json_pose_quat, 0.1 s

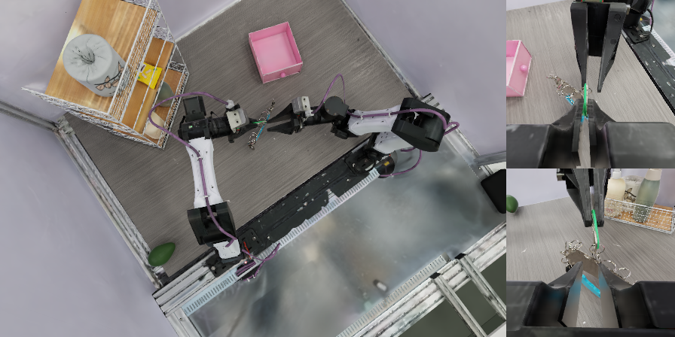R 268 -40 159, 45 89 4, 89 -45 -1, 23. L 295 9 202, -33 -91 -25, -94 34 2, 3. Camera 90 154 1181, 9 -6 -99, -58 -81 0
{"right": {"position": [0.268, -0.040, 0.159], "rotation": [0.381, -0.594, -0.358, -0.611], "gripper": 0.023}, "left": {"position": [0.295, 0.009, 0.202], "rotation": [0.507, 0.458, -0.643, 0.347], "gripper": 0.003}}

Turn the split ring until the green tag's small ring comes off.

{"right": {"position": [0.270, -0.041, 0.159], "rotation": [0.376, -0.599, -0.352, -0.613], "gripper": 0.024}, "left": {"position": [0.296, 0.009, 0.202], "gripper": 0.000}}
